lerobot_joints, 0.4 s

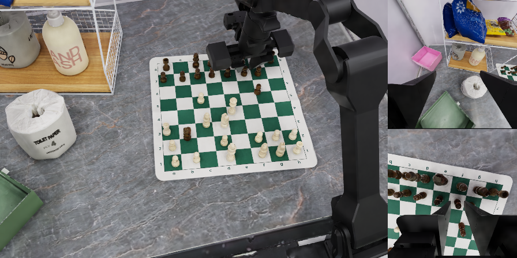R joints 7 126 96 -51 1 4, 455 -248 28, 17 1 -99, 6 -100 0, 26. L joints 0 70 74 -44 0 0, 354 306 293, 77 0 -64, 0 -100 0, 86. Camera -125 3 712, 53 -12 -84, -21 -98 1
{"right_j1.pos": 7.3, "right_j2.pos": 125.8, "right_j3.pos": 96.5, "right_j4.pos": -50.7, "right_j5.pos": 0.8, "right_j6.pos": 4.0, "right_grip.pos": 30, "left_j1.pos": 0.0, "left_j2.pos": 69.7, "left_j3.pos": 74.0, "left_j4.pos": -43.9, "left_j5.pos": -0.1, "left_j6.pos": 0.1, "left_grip.pos": 100}

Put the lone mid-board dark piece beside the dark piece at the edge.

{"right_j1.pos": 6.5, "right_j2.pos": 113.0, "right_j3.pos": 88.0, "right_j4.pos": -54.9, "right_j5.pos": 0.7, "right_j6.pos": 3.2, "right_grip.pos": 30, "left_j1.pos": 0.0, "left_j2.pos": 69.7, "left_j3.pos": 74.0, "left_j4.pos": -43.9, "left_j5.pos": -0.1, "left_j6.pos": 0.1, "left_grip.pos": 100}
